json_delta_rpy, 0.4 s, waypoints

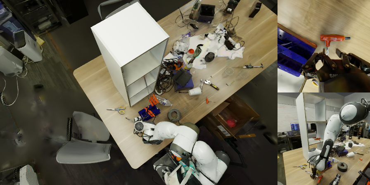R 524 232 25, 4 -8 -100, -46 88 -9, 47. Camera 397 333 1627, 26 -17 -95, -55 -84 0

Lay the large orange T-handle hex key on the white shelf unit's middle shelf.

{"arm": {"position": {"x": 1.1, "y": -2.8, "z": -13.0}, "rotation": {"roll": 0.3, "pitch": 0.1, "yaw": 0.3}}}
